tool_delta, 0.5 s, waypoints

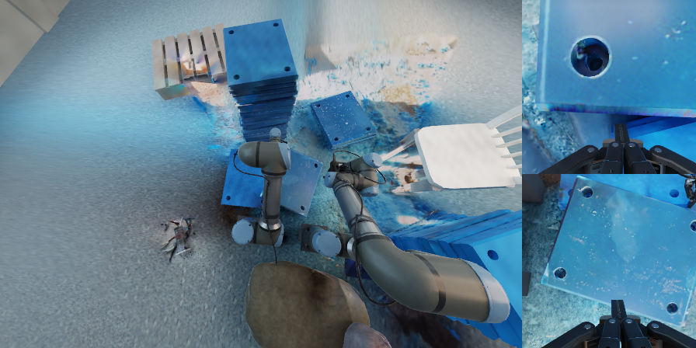R 359 931 262, -37 93 3, 8 0 100, 1. L 56 1201 577, 5 100 -2, -36 0 -93, 0. Camera 1317, -6 95 30, 100 6 0

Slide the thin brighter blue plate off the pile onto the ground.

R500500500500500500499 L502489502499497500501
